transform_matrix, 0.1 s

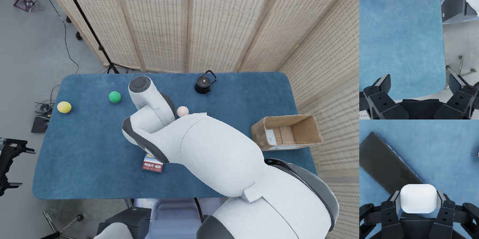R 527 157 87, 0 0 -100, 18 -98 0, 50. L 253 477 326, 0 0 -100, -100 1 0, 85. Camera 263 8 833, 36 4 -93, 11 -99 0
right matrix: 0.983 0.183 -0.001 0.527 0.183 -0.983 -0.003 0.157 -0.002 0.002 -1.000 0.087; gripper: 0.050
left matrix: -0.007 -1.000 -0.002 0.253 -1.000 0.007 -0.001 0.477 0.001 0.002 -1.000 0.326; gripper: 0.085

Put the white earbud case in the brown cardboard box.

right matrix: 0.983 0.184 -0.002 0.528 0.184 -0.983 -0.003 0.150 -0.002 0.003 -1.000 0.107; gripper: 0.010
left matrix: -0.007 -1.000 -0.002 0.253 -1.000 0.007 -0.001 0.476 0.001 0.002 -1.000 0.326
